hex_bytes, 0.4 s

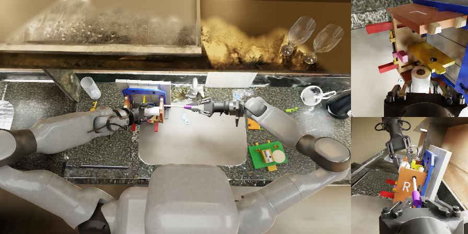R 71 1034 415, -96 26 11, 4 -26 96, 17. L -91 1027 390, 52 75 41, 4 -50 86, 38. Camera 1217, 1 94 33, 100 -1 0

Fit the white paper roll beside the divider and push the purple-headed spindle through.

801800801800800800FAD832866852800800800BE6
